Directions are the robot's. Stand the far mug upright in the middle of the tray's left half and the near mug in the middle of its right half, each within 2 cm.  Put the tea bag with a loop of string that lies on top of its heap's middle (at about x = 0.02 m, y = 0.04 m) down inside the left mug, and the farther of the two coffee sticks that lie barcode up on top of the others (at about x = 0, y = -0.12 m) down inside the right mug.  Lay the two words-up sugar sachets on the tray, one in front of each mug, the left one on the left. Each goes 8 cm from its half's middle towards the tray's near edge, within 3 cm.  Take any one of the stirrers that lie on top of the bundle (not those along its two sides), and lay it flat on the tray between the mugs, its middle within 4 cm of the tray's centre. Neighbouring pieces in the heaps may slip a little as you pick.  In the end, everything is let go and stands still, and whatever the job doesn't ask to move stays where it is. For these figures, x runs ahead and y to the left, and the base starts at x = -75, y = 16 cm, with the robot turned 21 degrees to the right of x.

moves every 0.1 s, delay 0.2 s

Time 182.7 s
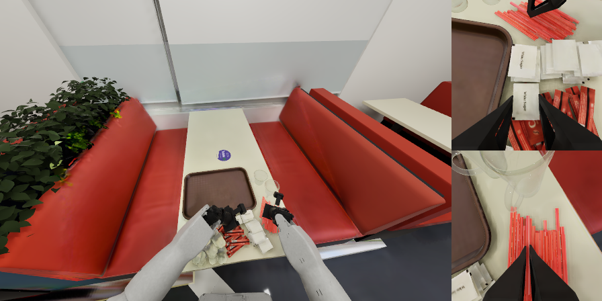C544 R560695335502585552594515470005e585650202 L515694321554582519533500406043e422643223 E500544

R497475504 L498479501
R497483503 L499485502
R498489503 L499491503e502501501
R499493503 L499495502e503501500
R499494503 L499497502
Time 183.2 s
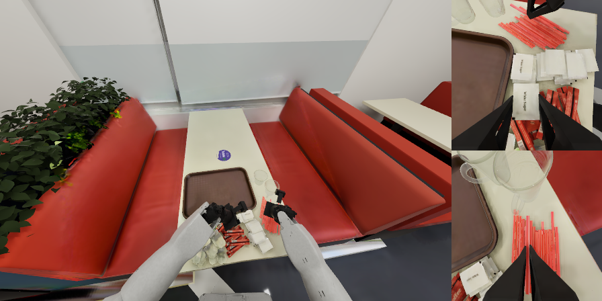C544 R560688335503585552594515470005e584650202 L515687321554582519533500406043e421642223 E500544

R500496502 L502498499
R499497501 L502498498
R499497501 L501497499
R500497501
R500498500
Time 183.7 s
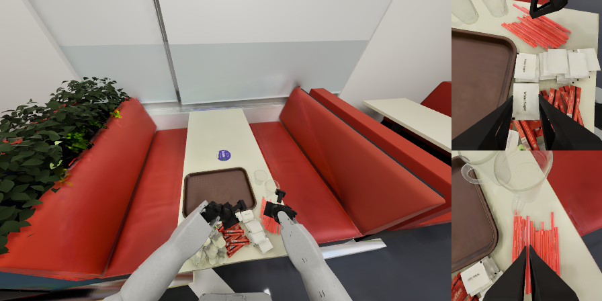C544 R560688335502585552594515470005e584650202 L514686322554582520534501406043e421642223 E500544

R500498500
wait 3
L496499502
L492499504
L483500508500502500500
L475499512500503500500
L466500516500503501500
L463499521501503502500
L465499520501503501500
L466499518501503501500e486490507
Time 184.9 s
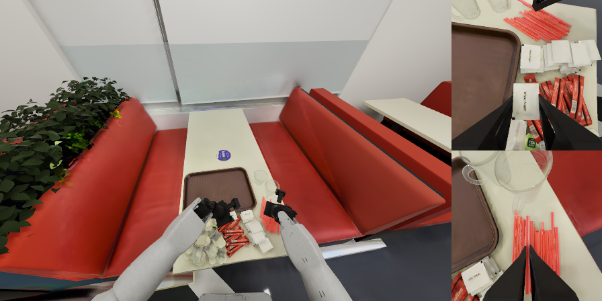C544 R560688335502585552594515470005e584650202 L506686324556582516529499404042e416640225 E500544

R495496498 L465499517501503501500
R491494496 L466500516501503501500
R482489493 L465499517500503501500
R474486490 L465498518500503500500
R467488491 L465498520501503501500
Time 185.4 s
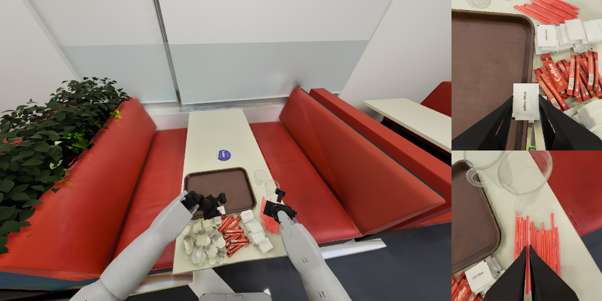C544 R559686335503585553594515470005e582650202 L491687331556582513524499403042e409635229 E500544

R466490494499498501495e469500497 L465498519501503501500
R469494504499496500495e472500506 L465498518501503501500
R468497512500495500495 L465498518501503500500
R468500518500494500495 L470504515
R471501521500493500495 L475508513500502501500
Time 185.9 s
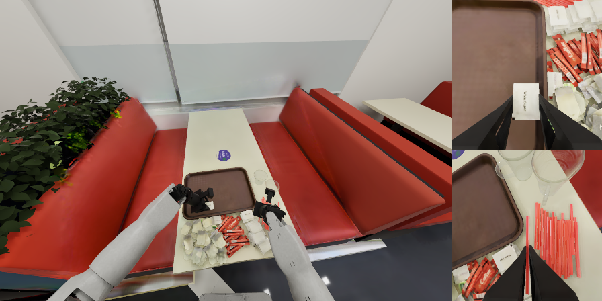C544 R543682332500585552595516473005e571651201 L476687339557582510518499402042e404631233 E500544

R473501522500493500495 L485516508
R471500522501493500495e489499525 L492520506
R469500521500493500495e488498525 L497517503
R468501520500494500495 L500512501
R468501521500493500495 L500505501501500500519
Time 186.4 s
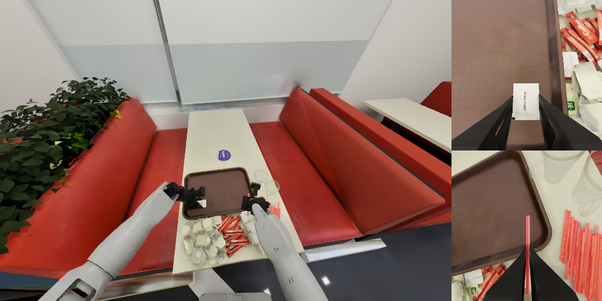C544 R528683342494585552598515485005e567651213 L467695343557582508516499401042e403629236 E500544

R470501522500493500495 L500500501501500500519
R472500522500494499495 L499499501501500500513
R471500522501494499495
R468500521501493500495e499493532 L499493501
R469500521500493500495e501492533 L499486501
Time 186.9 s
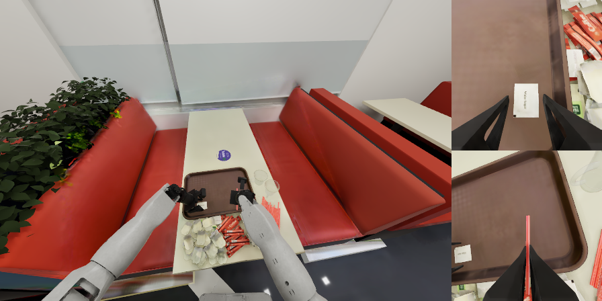C544 R513685351488586550599516497005e564650226 L467696343557582509516500401060e404630236 E500544

R472500523500493500495 L497475500500499500500
R475500524501494499495 L495468498501497499500
R474500523501494499495 L492473495502491497500
R470500522500494500495e499487536 L490483490503486496500
R470503519500494500495e501487535 L491496482502484495500
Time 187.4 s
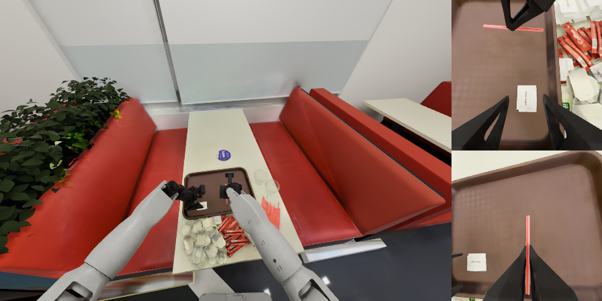C544 R499687359483586548598516507005e562647239 L467686344558580513520501402060e402629234 E500544

R479505520501495500495 L492502478502484495500
R493514516 L492502479502483494496
R499522509 L493499481503482494500
R499521501e510494512 L494499481503482493495
R499517499e512495511 L496500480502482493500
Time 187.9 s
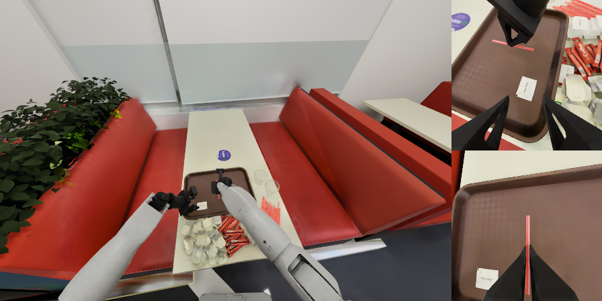C544 R488691367478585547597517515005e561643252 L461682340557574536548505412058e401631216 E500544

R505507503500499498518 L495500480502481493500
R510499508501501498518 L496499481503482493500
R506499503501501499515 L496498481503482492500
R503500500e509496506 L495499482503482492500
R502494500e510496507 L499498482501483494500
